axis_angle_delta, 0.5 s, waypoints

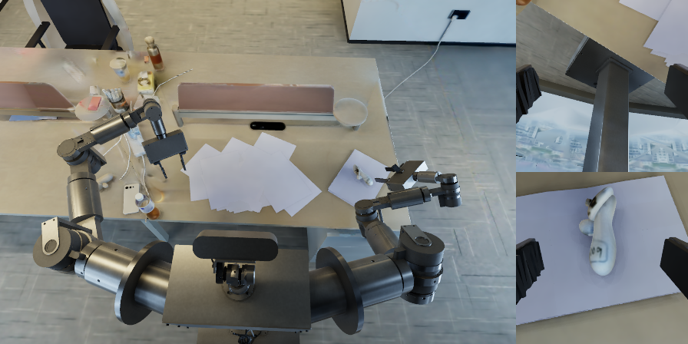R 523 -602 145, 45 47 -76, 72 -69 0, 75. L 450 340 234, -47 -18 -87, 54 -83 -12, 80. Camera -166 -46 1362, 49 2 -87, 4 -100 0

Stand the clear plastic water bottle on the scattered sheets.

right rotation: 0.22 -0.93 -0.30 0.1; gripper: 7.5
left position: -11.8 14.3 2.5; rotation: -0.82 0.14 -0.56 10.5; gripper: 8.0
